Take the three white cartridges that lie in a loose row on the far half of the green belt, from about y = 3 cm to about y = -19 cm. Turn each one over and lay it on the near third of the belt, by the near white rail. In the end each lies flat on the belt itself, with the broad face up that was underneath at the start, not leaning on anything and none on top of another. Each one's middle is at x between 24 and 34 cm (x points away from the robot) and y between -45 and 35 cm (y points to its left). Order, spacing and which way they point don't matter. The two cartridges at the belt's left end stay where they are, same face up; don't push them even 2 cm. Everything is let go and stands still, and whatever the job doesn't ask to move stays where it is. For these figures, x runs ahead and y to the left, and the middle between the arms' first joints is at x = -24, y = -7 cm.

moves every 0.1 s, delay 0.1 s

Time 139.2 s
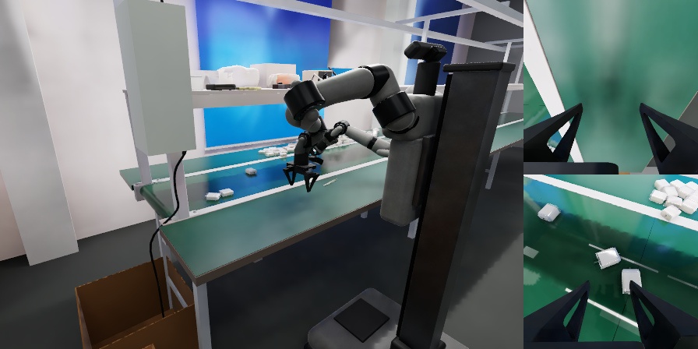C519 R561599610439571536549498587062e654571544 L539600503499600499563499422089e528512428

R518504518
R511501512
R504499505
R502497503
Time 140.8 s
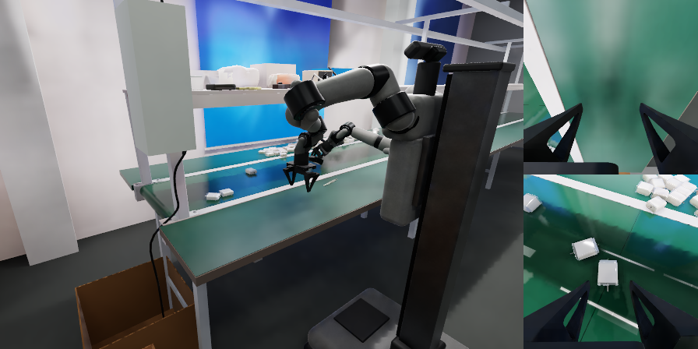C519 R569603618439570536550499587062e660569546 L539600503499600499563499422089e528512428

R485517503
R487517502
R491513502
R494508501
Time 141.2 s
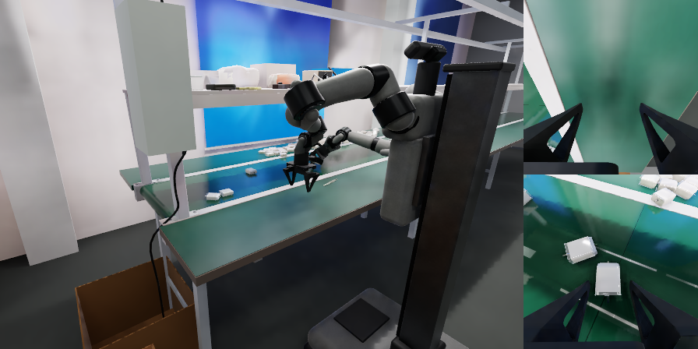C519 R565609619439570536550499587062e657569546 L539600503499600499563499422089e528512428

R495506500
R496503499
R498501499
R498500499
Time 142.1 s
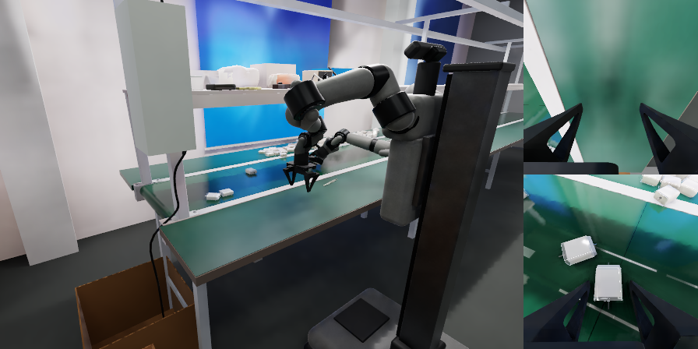C519 R564611619439570536549499587062e655569546 L539600503499600499563499422089e528512428

hold
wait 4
R501502499500501500492 L500498504501499498500
R500503499500501500492 L499497507502498496500
R500501500500500500485 L498493515505496491500
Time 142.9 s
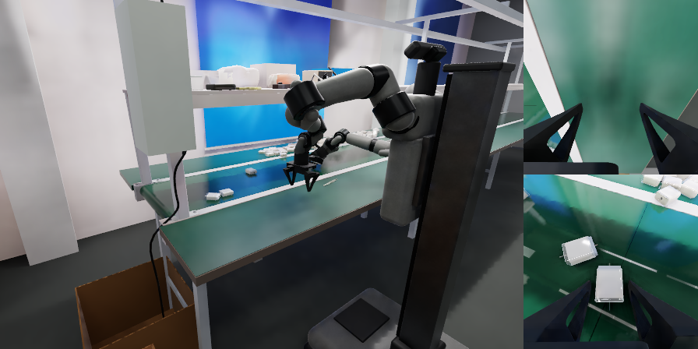C519 R564611619439570536549499587056e655569546 L539600503501600499563499423089e528512428

R502502500500500500485 L495492519506493487500
R502502500500501500485 L490490525508490483500e499495501
R502501500500501500485 L492490527510489478500e499497501
R502495499500501500485 L489485531512488478500
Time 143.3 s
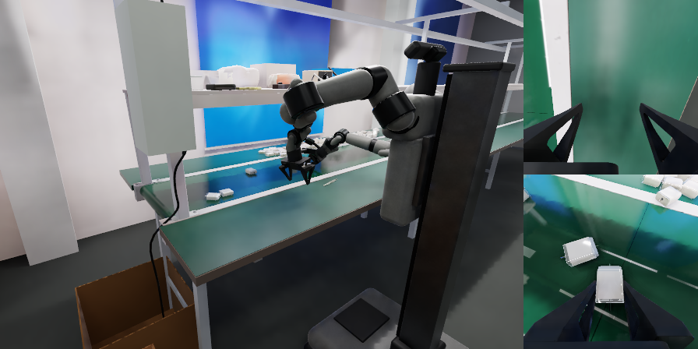C519 R563610619438570536549499587040e655569546 L538596512524597510570490429089e528512428

R503489498500501500485 L491484532512488478500
R499479492496498505490 L493491526510487476500
R495469489493496511490 L493491526511487476500
R492468483488492516490 L494488527512488475500
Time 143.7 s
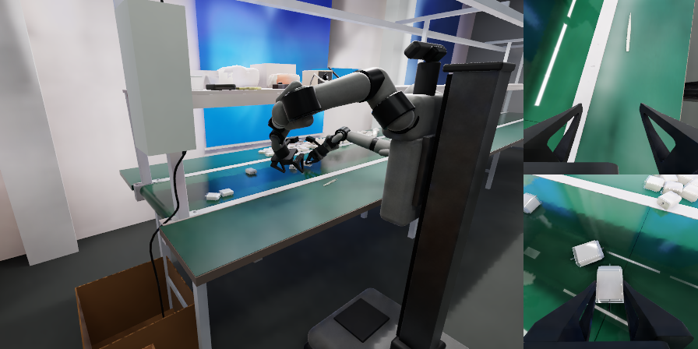C519 R562603616433567531547506588039e657570546 L533589526551578536577476441089e526516429

R488472475484490520490 L494488526511488475500
R486476473483490521490 L495489526511489475500
R484477472484490522490 L497489527512489475500
R482476471484489523490 L496489526512488474500
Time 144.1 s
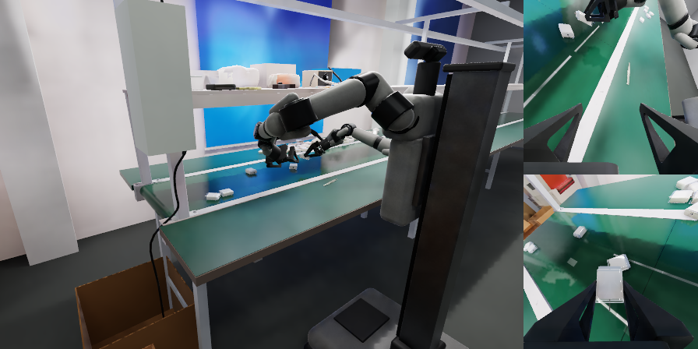C519 R558595607415553509530534589039e659571545 L531584536565553555576460448089e525523431

R481475470483489524490 L496489525512488474500
R479475470483490523490 L496488526512489475500
R481478471483491522490 L497488526512489474500
R480477469483490523490 L497487527513488474500
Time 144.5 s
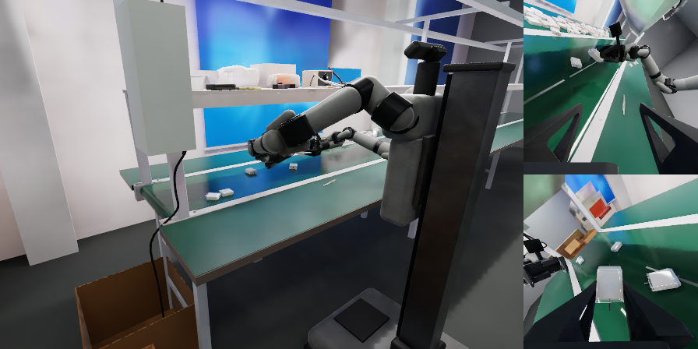C519 R549585594404523485502559581039e657575542 L528578547566518573567443453089e525533434

R480475470484490523490 L497488527513488475500
R481475470485491521490 L498490526511489476500
R481474470485492520490 L498490525510489477500
R483477473487493517490 L499491523508491483500
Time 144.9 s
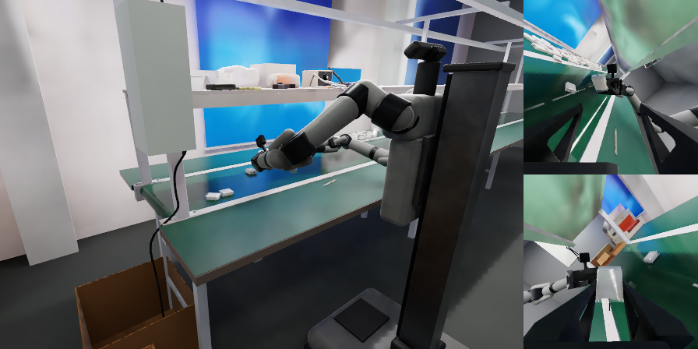C519 R542576582405489471472571565039e652579537 L527573557554483582552430451089e527545438

R486481478490494514490 L501493520506493488500
R492485487494496509490 L501494516503496494500
R495488492496498506490 L501495512501498498500
R498492497498499504490 L498498506
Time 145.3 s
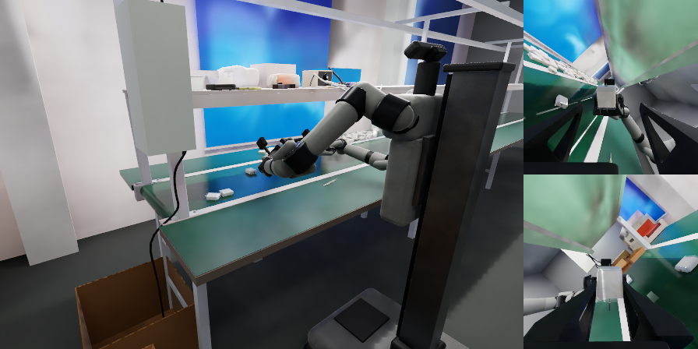C519 R537570575410471467457573553039e647581534 L529570565545470584545426450089e529553442

R500496498 L498499503
R500497499 L497499501
R500497500 L497499501
R500497499 L497500501
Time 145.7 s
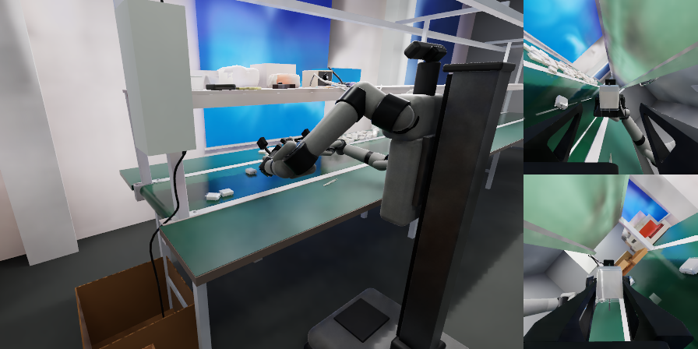C519 R537570574411469466455572553039e646581534 L529570565545470584545426450089e529553442

R500497499 L497499501
R500497500 L498499501
R500498500
hold
hold
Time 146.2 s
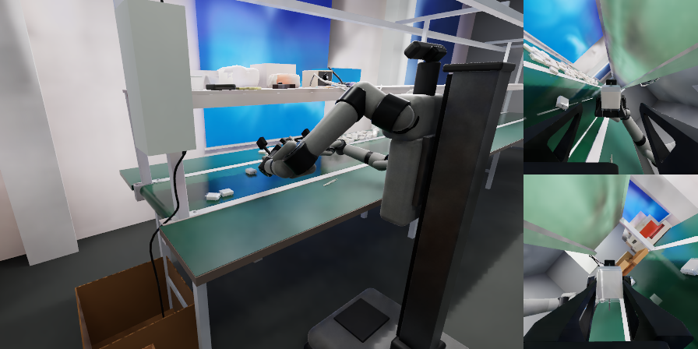C519 R537569574411469466455572552039e646581534 L529570565544470585545426450089e530553444

hold
L504496510500500500494
L508492520500500500494
L512488525501500500489
L514489524501501500489
L511495516500501501489
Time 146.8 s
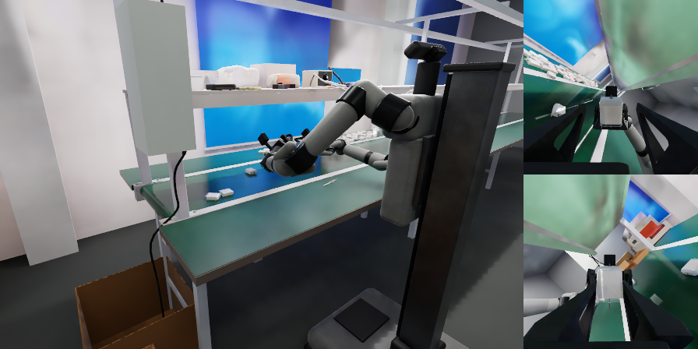C519 R537569574411468466455572552039e646581534 L531565574542468585546426450073e530554448

L508499510500501501489
L505502504499501501489
L503505501499501501489
L503504500499501501489
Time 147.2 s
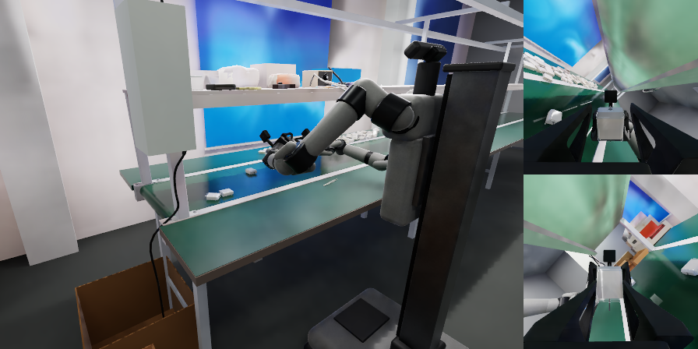C519 R537569574411468466455572552039e646581534 L532564577543468585546427449058e531555451

L503504499499501500489
L504503499499501500489
L503503499500501500489
L503503499500501500489
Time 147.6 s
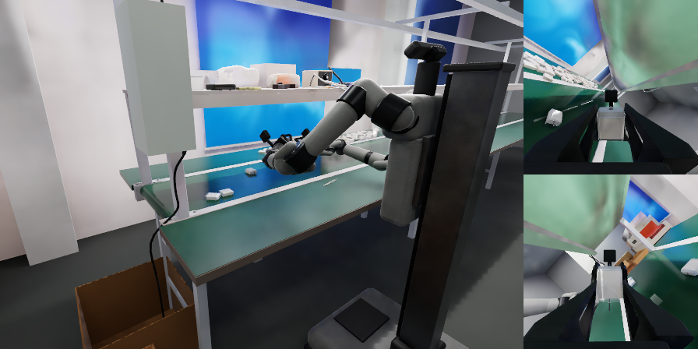C519 R537569574411468466454572552039e646581534 L532564577543468585546427450041e531555451

L503503499500501500489
L503502499500501500494
L502502499500501500494
L502501500500501501494
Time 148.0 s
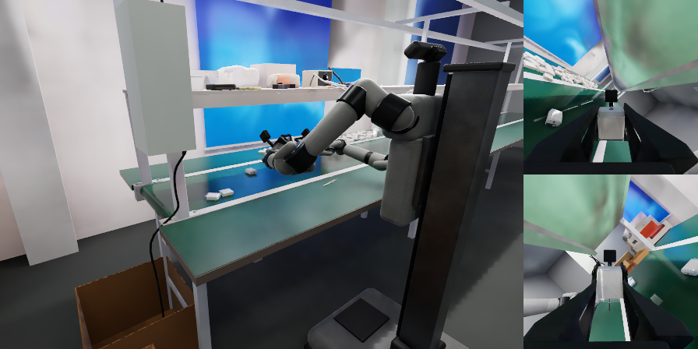C519 R537569574411468466454572552039e646581534 L532564577543469585546427450039e531555451

L502501500500500501505
L502501500
hold
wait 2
R500499500500500500528 L500500500500500500490
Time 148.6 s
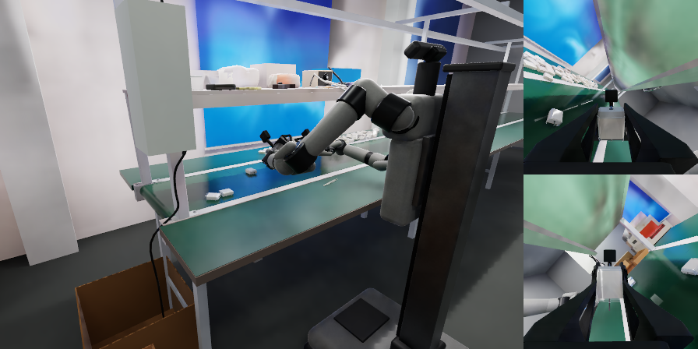C519 R537569574411468466454572552039e646581534 L532565577543469585546427450039e531555451

R500499500500500500528
R500500500500500499521
L496496500
L497497500
